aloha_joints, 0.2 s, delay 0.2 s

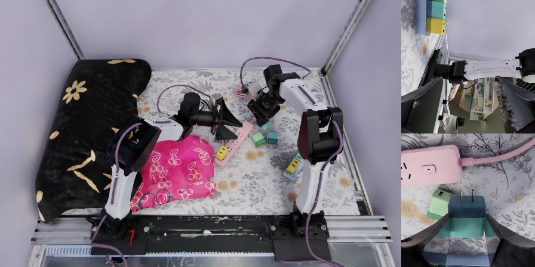R joints 9 119 97 -57 -13 -36, 409 -223 78, 16 25 -96, 73 -68 -6, 41. L joints -34 122 70 40 59 -87, 312 -101 165, -6 -99 -13, 10 -13 99, 69. Camera -178 19 964, 51 1 -86, 0 -100 -1
[-0.590, 2.134, 1.224, 0.702, 1.029, -1.524, 0.79, 0.150, 2.078, 1.688, -0.993, -0.226, -0.633, 0.47]

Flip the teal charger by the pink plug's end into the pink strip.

[-0.586, 2.141, 1.243, 0.690, 1.037, -1.505, 0.80, 0.298, 1.738, 1.567, -1.216, -0.348, -0.688, 0.30]
